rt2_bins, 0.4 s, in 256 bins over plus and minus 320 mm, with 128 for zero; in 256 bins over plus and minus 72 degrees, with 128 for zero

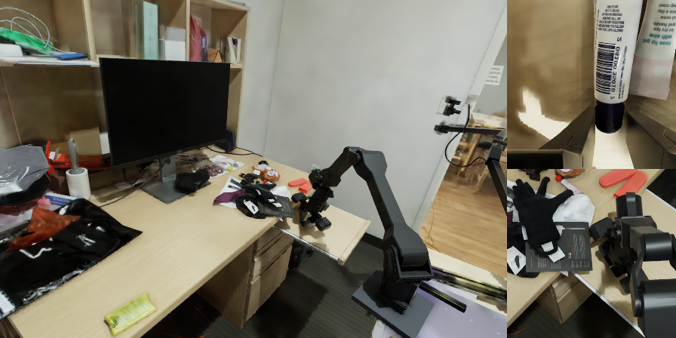R 432 -250 -59, 29 6 -95, -95 9 -29, 14. Camera -72 600 591, 63 -65 -41, -68 -73 11

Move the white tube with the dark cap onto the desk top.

0 128 128 133 128 128 128 255
